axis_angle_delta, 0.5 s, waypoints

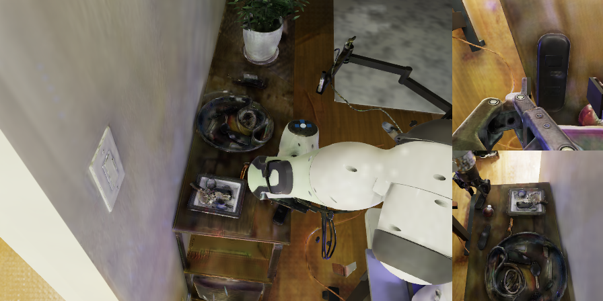R 389 -274 51, 1 2 -100, 95 -31 1, 56. Camera 489 334 1046, 7 -62 -78, -99 -12 0

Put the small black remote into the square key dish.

position: -0.2 -0.2 -4.0; rotation: -0.57 0.80 0.18 1.1
